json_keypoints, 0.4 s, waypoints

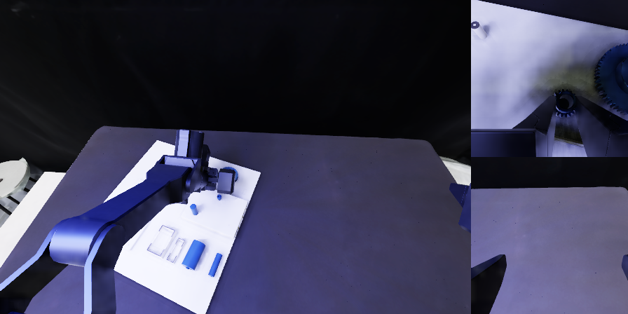R 354 -253 274, 77 -2 -64, -2 -100 0, 86. L 505 217 32, 58 -4 -82, -7 -100 0, 12. Camera 178 94 543, 62 6 -78, 8 -100 -2
{"right": {"points": [261.8, -250.7, 350.9, 355.0, -199.8, 273.8, 352.8, -305.8, 274.0]}, "left": {"points": [435.8, 222.4, 129.8, 503.8, 201.5, 31.8, 506.0, 233.1, 31.8]}}

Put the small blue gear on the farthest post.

{"right": {"points": [261.7, -250.7, 350.8, 355.0, -199.8, 273.8, 352.7, -305.8, 274.0]}, "left": {"points": [435.6, 222.5, 141.3, 503.8, 207.4, 43.2, 505.2, 227.4, 43.2]}}
